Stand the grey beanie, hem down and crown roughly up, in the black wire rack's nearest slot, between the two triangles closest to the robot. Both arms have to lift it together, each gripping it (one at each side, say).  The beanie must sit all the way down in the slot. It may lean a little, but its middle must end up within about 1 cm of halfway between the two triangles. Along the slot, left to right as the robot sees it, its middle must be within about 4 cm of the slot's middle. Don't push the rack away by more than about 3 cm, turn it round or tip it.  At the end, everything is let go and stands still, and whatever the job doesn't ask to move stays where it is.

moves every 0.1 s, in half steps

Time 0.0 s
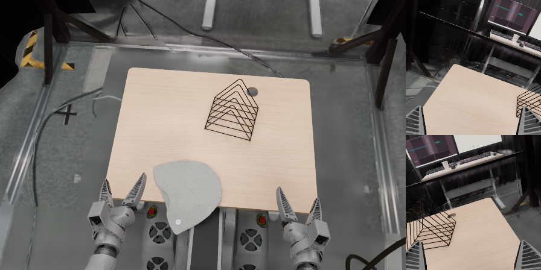C564 R580769333510536593594526480119e582724170 L445766345506534594595469505119e431731181

R492504501500492496460 L508504505498506502460
R484506501500486494460 L519508509498510506460
R472514502499476488460 L535508517499518510460
R462518503497468484460 L546514521497524514460
R460520501497466484460e529496510 L548518524495528514460e432540557
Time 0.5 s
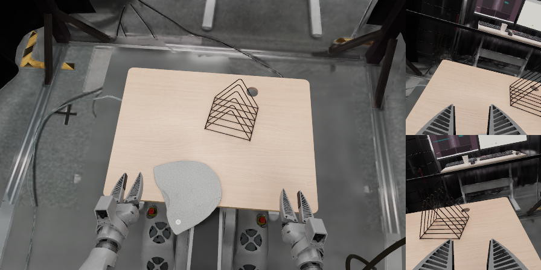C564 R575770334498536593598519495045e587722171 L450768348514537592597475495042e425735185

R456522499497466484480e521504512 L550516524495528514484e429540566
R464522501497466482500 L546516525495528516500
R462518503499464482500 L546516525497528516500
R460520503499464484500e534514525 L546514527497526516500
R462520503497466484500e528522530 L544514525495526516500
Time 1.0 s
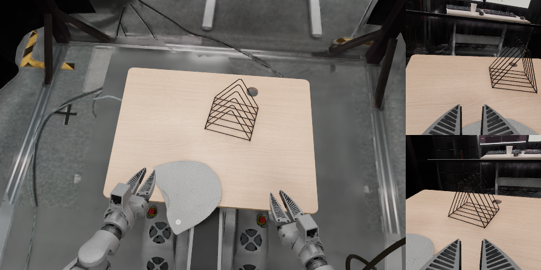C564 R563775334473540588596504528026e596724177 L463774353531545584595488471025e409745204

R466516505499466482500 L540512525497526516500
R464516505499466482500 L540512527497528516500e439510595
R464518505499466484500 L542514525495528514500e438500601
R464518505499464482500e542520551 L536514527497526516500
R466518505499464482500e542520555 L534514527497526518500
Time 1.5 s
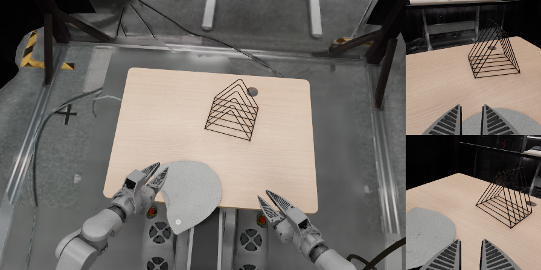C564 R555779335455546577584493553026e606727186 L472777359542552574588498452025e397748225

R468514506499466482500 L540514523495526516500
R468514506501466482500 L536512523497526516500e452466604
R468516504501464482500 L536512523497526516500e450448602
R468514506499464484500 L528512528497526516500
R469510508501464484500 L526510530499526516500
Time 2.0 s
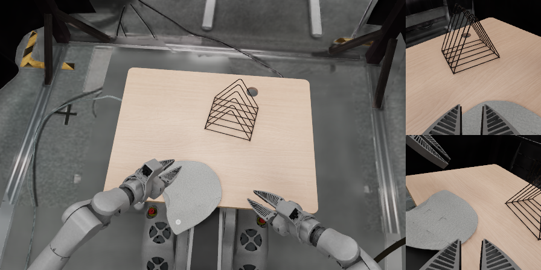C564 R546783335440555558560483578026e619726204 L484783363551562559572506431025e387739253

R469510508501464482500 L528510526497526516500
R468512506501464482500 L526508528499524518500
R468514504501464482500 L523504532499524518500e486424599
R470514504501464484500 L521504533499524516500e491420597
R472514504501464484500 L515496539501524516500
